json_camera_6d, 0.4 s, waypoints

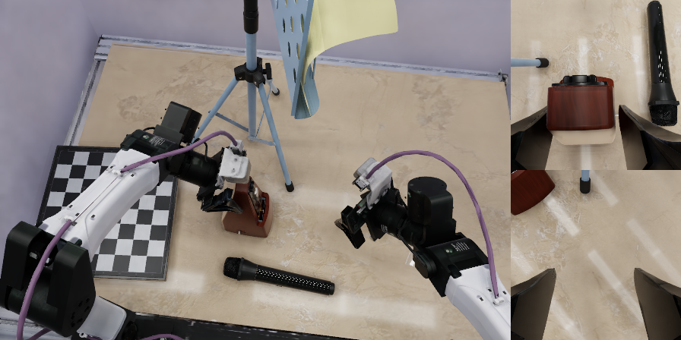R 196 78 828, -57 -30 76, 72 -64 28, 77. L -27 46 822, 85 34 41, -16 90 -41, 60. Camera 918, 0 -41 -91
{"right": {"position": [0.196, 0.078, 0.828], "rotation": [-0.398, -0.709, -0.582, 0.718, -0.636, 0.284], "gripper": 0.077}, "left": {"position": [-0.027, 0.046, 0.822], "rotation": [0.502, -0.280, -0.818, -0.163, 0.898, -0.408], "gripper": 0.060}}

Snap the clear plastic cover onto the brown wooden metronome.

{"right": {"position": [0.274, 0.089, 0.843], "rotation": [-0.253, -0.950, -0.182, 0.951, -0.279, 0.132], "gripper": 0.078}, "left": {"position": [-0.027, 0.046, 0.822], "rotation": [0.503, -0.280, -0.818, -0.163, 0.898, -0.408], "gripper": 0.018}}
